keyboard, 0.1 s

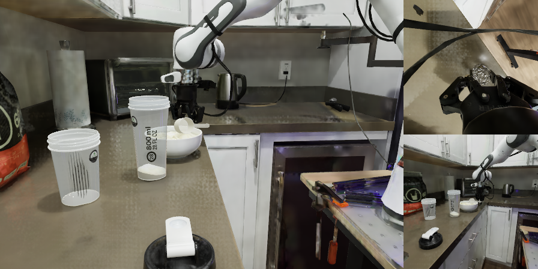R -53 246 1005, 0 100 0, 80 0 -59, 51. Camera 270, 0 25 97, 100 0 0

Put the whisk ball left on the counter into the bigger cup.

> x40
